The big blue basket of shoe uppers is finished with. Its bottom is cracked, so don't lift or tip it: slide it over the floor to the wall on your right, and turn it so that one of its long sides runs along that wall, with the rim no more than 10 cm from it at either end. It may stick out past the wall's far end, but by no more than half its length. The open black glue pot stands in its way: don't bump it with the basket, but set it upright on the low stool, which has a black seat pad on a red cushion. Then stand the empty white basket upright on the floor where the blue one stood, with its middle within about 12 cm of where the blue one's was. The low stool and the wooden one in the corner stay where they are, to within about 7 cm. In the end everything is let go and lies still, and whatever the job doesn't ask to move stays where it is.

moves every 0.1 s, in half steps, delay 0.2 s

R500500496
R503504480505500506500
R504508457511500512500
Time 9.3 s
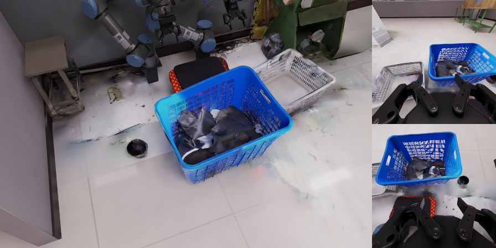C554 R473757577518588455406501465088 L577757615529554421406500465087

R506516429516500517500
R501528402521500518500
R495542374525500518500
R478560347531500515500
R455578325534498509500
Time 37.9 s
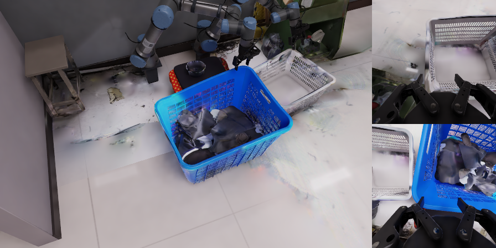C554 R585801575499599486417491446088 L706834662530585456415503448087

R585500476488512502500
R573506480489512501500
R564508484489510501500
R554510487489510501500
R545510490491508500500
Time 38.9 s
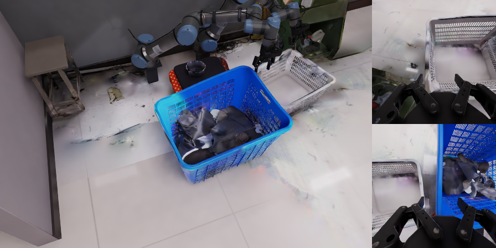C554 R614801567494595470409483462088 L706834662530585456415503448087

R503506501
R501506502
R501504502
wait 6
R498512496500500500476
R498522492500500500476
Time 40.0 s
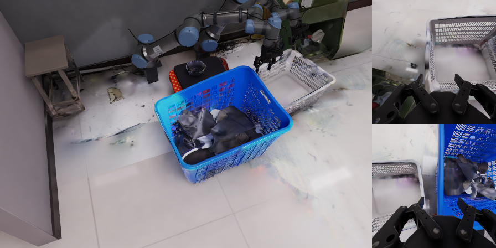C554 R615802567494595469409482463088 L706834662530585456415503448087

R496528488500500500477
R494520485501500497493
R495522487
R495522487
R496522488
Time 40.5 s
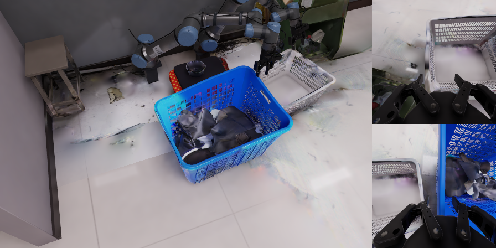C554 R615808565494595470409482463064 L706834662530585456415503448087

R494516489
R496516488
R496516488
R495522487
R495524487
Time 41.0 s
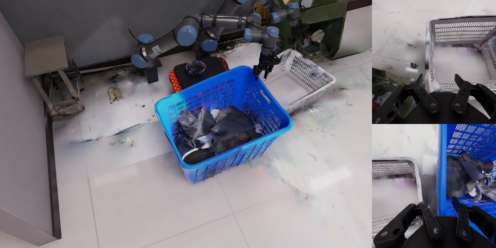C554 R614814563494595470409483463064 L706834662530585456415503448087

R495522487
R495522487
R495524487
R496516488
R496512493
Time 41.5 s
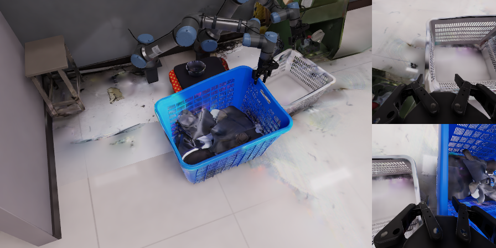C554 R613821560494595470409483463064 L706834662530585456415503448087

R497510495
R498506496500500500460
R500500496500500500460
R499498498500500500460
R499498498500500500460
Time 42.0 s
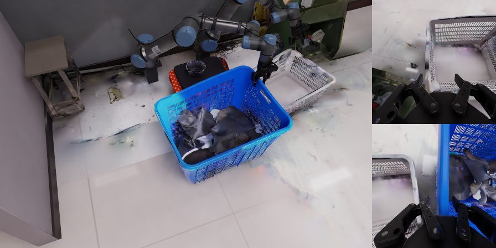C554 R613824559494595470409483463055 L706834662530585456415503448087

R499498498500500500471
R497498499500500500474
R497496499500500500474
R497496499500500500474
hold
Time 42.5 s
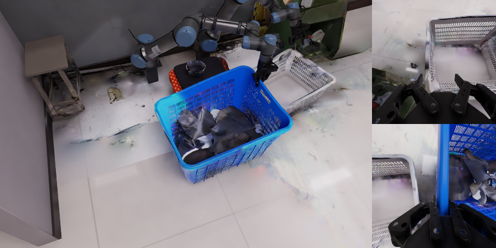C554 R613824559494595470409483463027 L706834662530585456415503448087

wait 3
R496492497
R495488498
R494484497
R493480495
R495480494
R495480491
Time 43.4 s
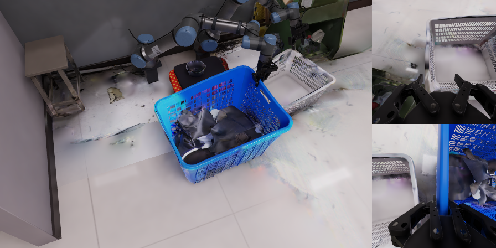C554 R612824560494595470409482462027 L706834662530585456415503448087

R495484491
R494484489
R493484486
R492486484
R491486482
